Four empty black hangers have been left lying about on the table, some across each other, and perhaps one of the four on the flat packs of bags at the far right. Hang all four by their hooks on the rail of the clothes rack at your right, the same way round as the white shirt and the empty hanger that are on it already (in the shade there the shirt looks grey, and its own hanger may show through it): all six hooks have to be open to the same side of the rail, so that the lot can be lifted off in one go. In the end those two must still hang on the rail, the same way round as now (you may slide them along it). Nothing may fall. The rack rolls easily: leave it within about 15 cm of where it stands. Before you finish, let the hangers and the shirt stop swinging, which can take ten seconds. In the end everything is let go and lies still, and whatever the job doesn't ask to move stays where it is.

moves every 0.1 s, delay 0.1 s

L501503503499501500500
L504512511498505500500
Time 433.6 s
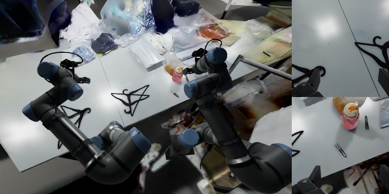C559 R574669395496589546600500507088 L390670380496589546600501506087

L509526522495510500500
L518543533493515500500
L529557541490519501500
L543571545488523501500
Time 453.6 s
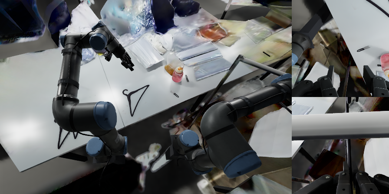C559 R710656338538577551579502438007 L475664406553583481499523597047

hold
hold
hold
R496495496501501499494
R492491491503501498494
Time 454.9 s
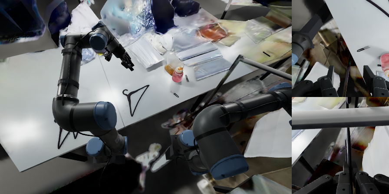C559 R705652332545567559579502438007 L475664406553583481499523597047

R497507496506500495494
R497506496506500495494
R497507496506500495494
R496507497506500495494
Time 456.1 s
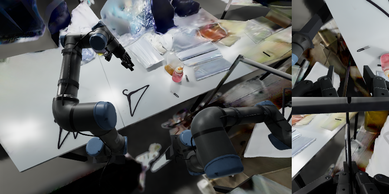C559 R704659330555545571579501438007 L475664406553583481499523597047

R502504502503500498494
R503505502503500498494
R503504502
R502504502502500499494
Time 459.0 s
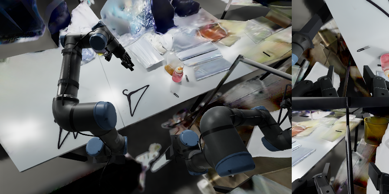C559 R706663333558533575579501439060 L475664406553583481499523597047

hold
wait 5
R496496495
R492492491
R485483480
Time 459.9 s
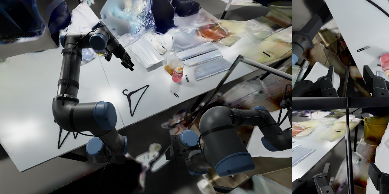C559 R706662332558533575579501439060 L475664406553583481499523597047

R480478474
R478475472
R480477475
R474474498499498502500
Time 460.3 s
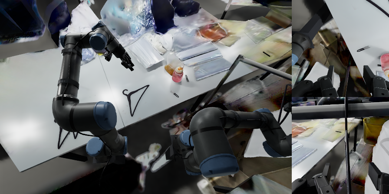C559 R699655324558533575579501439060 L475664406553583481499523597047

R466470519499495505500
R459466536498494506500
R459467535498494506500
R459466535498494505500
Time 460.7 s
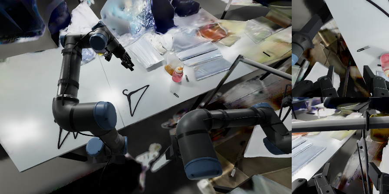C559 R686644330552537577582504443060 L475664406553583481499523597047

R460467534498494506500
R460466534498494506500
R460467535498494506500
R460467535499494505500
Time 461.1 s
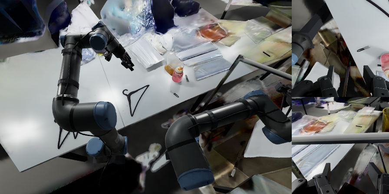C559 R671632342543543580586509449060 L475664406553583481499523597047

R460467535499494505500
R459466534498494506500
R459466535498494506500
R459467535498495506500
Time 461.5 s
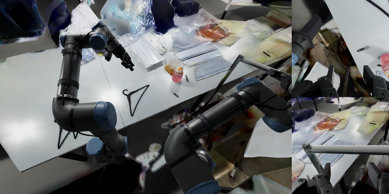C559 R656620354533548582589514456060 L475664406553583481499523597047

R460467535499495506500
R460467534498494506500
R460467534498494506500
R459467535498494505500
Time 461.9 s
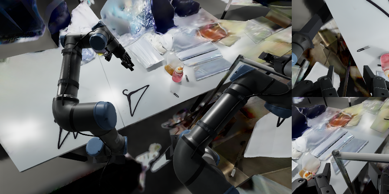C559 R641608366523552582590520462060 L475664406553583481499523597047

R460468535498494506500
R475479523499496504500
R490491510
hold
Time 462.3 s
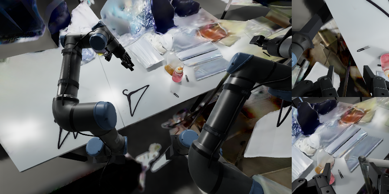C559 R628598376515555583591524468060 L475664406553583481499523597047

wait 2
L500503501500501500500
L499512504502504501500
L496526509505508502500
L494540512508513503500
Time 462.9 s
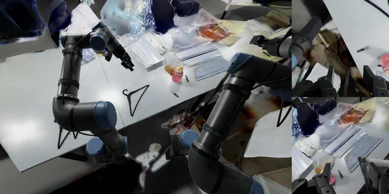C559 R628598377515554583591524467060 L475667407552583481502521598047

L493552515510516503500
L492562515512520504500
L490572515513522505500
L488578513514525506500
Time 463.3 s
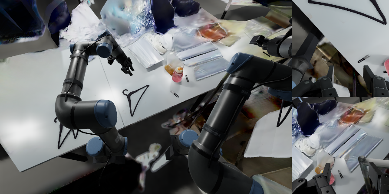C559 R628598377515554583591524467060 L472686412544588482522509597047

L487582510514527507500
L487584506514529508500
L486584501514530508500
L486583497513530508500
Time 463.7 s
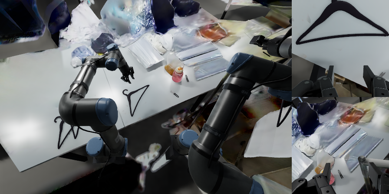C559 R628598377515554583591525467060 L466716416529595486553496585047

L485579492512530508500
L485573488510528509500
L485566485509527509500
L486559483508525509500
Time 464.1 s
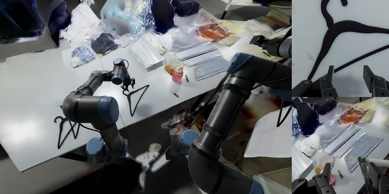C559 R628598377515554583591525467060 L461743413515599492581493559047

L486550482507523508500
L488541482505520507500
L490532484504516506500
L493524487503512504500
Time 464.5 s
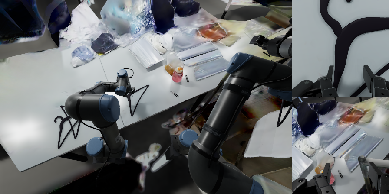C559 R628598377515554583591525467060 L456761407503600498594498534047

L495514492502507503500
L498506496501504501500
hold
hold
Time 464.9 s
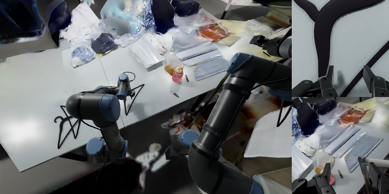C559 R628598377515554583591525467060 L454766404500600500597500525047

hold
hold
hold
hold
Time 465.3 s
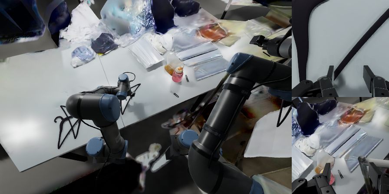C559 R628598377515554583591525467060 L454766404500600500597500525047

L477500508
L433500518
L415500520500499500500
L444500511
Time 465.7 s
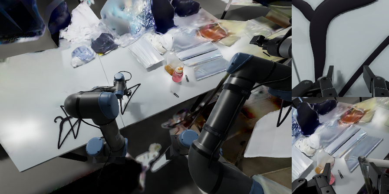C559 R628598377515554583591525467060 L441766407500600500597500525047

L483500503
hold
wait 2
L500505500
L500510500
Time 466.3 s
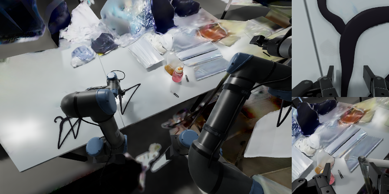C559 R628598377515554583591525467060 L432766409500600500597500525047

L500515500
L500515500
L500513500
L500510499
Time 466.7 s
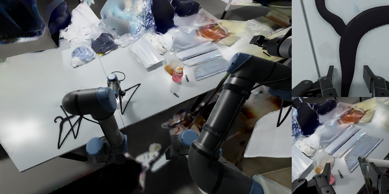C559 R628598377515554583591525467060 L432770409500600501597500525047

L500507499
L500506499
L500505500
L500504499
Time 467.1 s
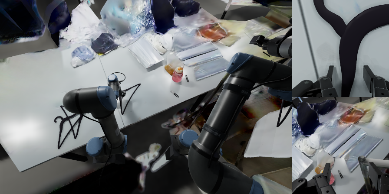C559 R628598377515554583591525467060 L432772409500600501597500525047

L500503499499500500460
L500502499499500500460
L500501500499500500460
L500500501500500500467
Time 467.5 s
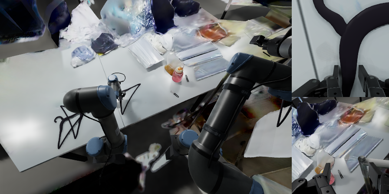C559 R628598377515554583591525467060 L432773408500600500597500525029

L500500501500500500473
L500501500500500500473
L500501500500500500473
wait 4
L500492499
L500484499
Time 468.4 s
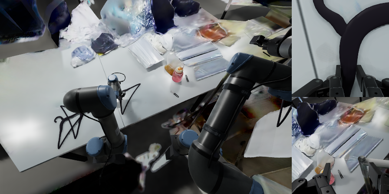C559 R628598377515554583591525467060 L432773409500600500597500525026

L506469500502504499490
L512460502504507497490
L528455501506514495490
L539457501507517493490
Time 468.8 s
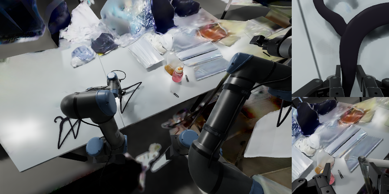C559 R628598377515554583591525467060 L435763408502600502598497520026

L549460500509520492490
L550461501509519492490
L552462500509519493490
L552462500508519493490
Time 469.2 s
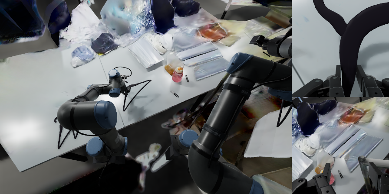C559 R628598377515554583591525467060 L451749409513599511599488495026

L552462499509520492490
L551462500509520492490
L551462499509520492490
L551462500509519493490
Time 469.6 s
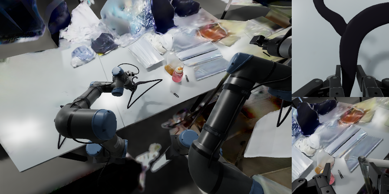C559 R628598377515554583591525467060 L470736409525595516593480469026

L551462499509519492490
L551462499509519492490
L551462499508520492490
L552462499508520493490
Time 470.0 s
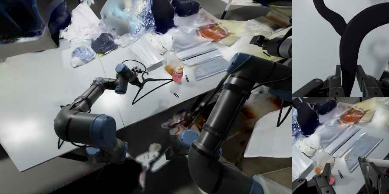C559 R628598377515554583591525467060 L489723409539590519581477446026

L552463499508520493490
L551463499509519493490
L541470499507515494490
L531477499505512495490
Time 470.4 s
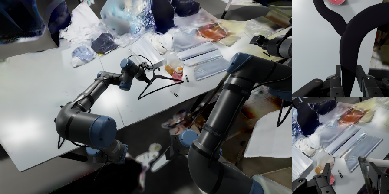C559 R628598377515554583591525467060 L507709410551585517563478426026

L515489499502506497490
L506495500501503499490
hold
hold
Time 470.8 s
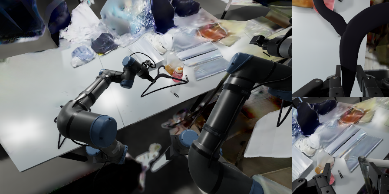C559 R628598377515554583591525467060 L513705410554582516556478420026

hold
hold
R495513512497496501500
R477548541488484507500
R446596575477467514500
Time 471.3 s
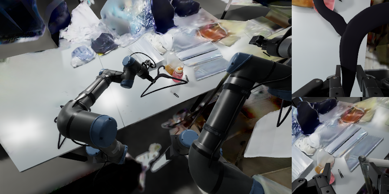C559 R627601379512557581592525470060 L513705410554582516556478420026

R454577559481473512500
R430595560477466516500
R400612555471459522500
R410599547475464520500
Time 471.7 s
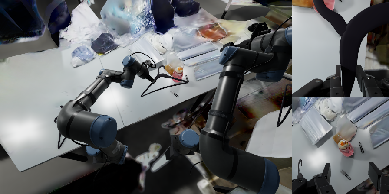C559 R605634401471576559593537498060 L513705410554582516556478420026

R401590527475466522500
R391588511473466525500
R404576509476470522500
R420556497480478519500
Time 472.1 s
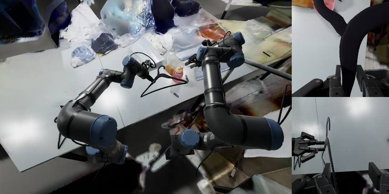C559 R566670411432573507573566520060 L513705410554582516556478420026

R431545493481484516500
R430545492481484516500
R469519495491494507500
R493505498498498502500
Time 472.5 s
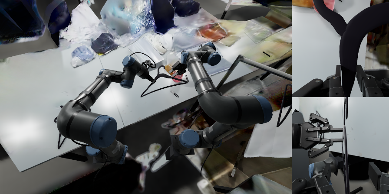C559 R542686408421557477555582516060 L513705410554582516556478420026

hold
hold
hold
hold
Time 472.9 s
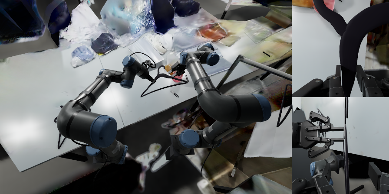C559 R541687408421556476554583516060 L513705410554582516556478420026

R497501500501500500462
R495502499501500500462
R494503498500500500464
R495503498500500500479
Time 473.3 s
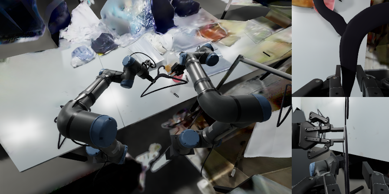C559 R541687408421556476554583516035 L513705410554582516556478420026

R495503498500500500495
R495503498
R496502498
R496501499
